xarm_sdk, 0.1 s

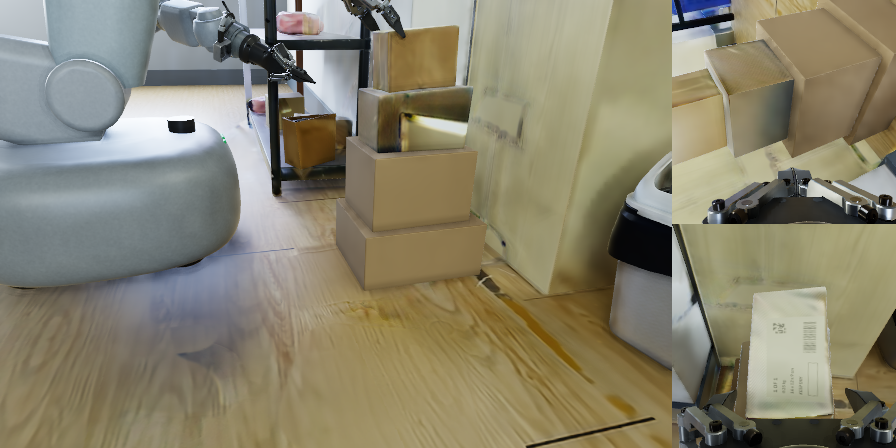R 504 -255 473, 68 0 -74, 5 -100 5, 96. L 404 -29 366, 70 -62 -35, -8 43 -90, 0. Camera 159 -1120 507, 25 88 -41, 96 -27 1
right.set_servo_cartesian([504.4, -255.5, 473.2, 175.9, -42.3, 5.7])
right.set_gripper_position(841)
left.set_servo_cartesian([404.0, -28.6, 366.1, -111.5, 14.9, -137.0])
left.set_gripper_position(0)

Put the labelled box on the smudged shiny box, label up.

right.set_servo_cartesian([473.3, -255.5, 496.8, 176.4, -42.5, 5.3])
right.set_gripper_position(849)
left.set_servo_cartesian([403.9, -28.7, 366.2, -111.5, 14.9, -136.9])
